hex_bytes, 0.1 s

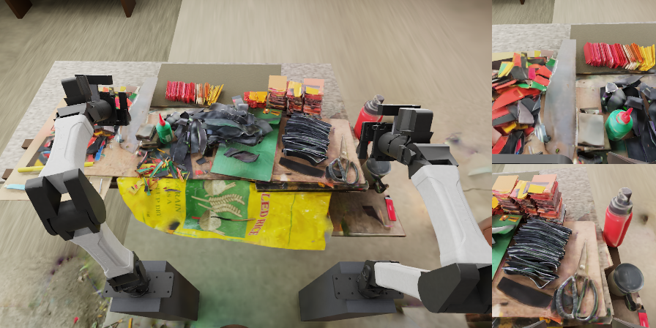R 374 660 453, 0 68 74, 100 1 -1, 74. L -420 691 601, 1 63 78, 100 1 -2, 74. Camera 879, 1 85 53, 100 -1 0

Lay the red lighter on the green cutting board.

8008008008008008000007FC8007FE800800800001
